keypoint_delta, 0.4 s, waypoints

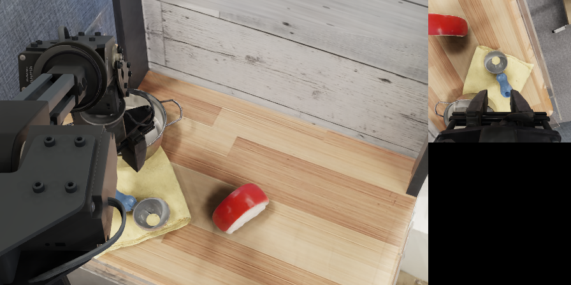R -97 543 346, 0 100 -1, -74 0 -67, 34. Camera 601, 0 82 57, 100 0 0

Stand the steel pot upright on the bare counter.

R517491524516499479484499519
